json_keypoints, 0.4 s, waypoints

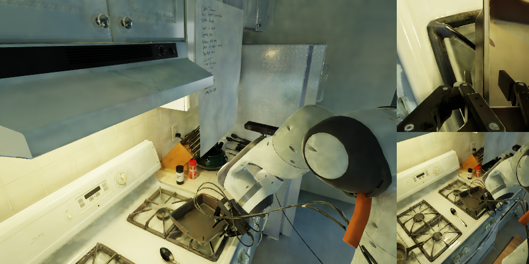R 410 -264 60, 50 15 -86, 85 -28 44, 40. Camera 175 351 763, 43 -81 -39, -88 -47 0
{"arm": {"points": [350.8, -281.3, 162.2, 384.6, -255.2, 46.1, 436.0, -272.2, 72.9]}}

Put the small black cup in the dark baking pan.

{"arm": {"points": [349.9, -282.0, 163.4, 383.7, -257.3, 47.0, 434.9, -274.4, 73.8]}}
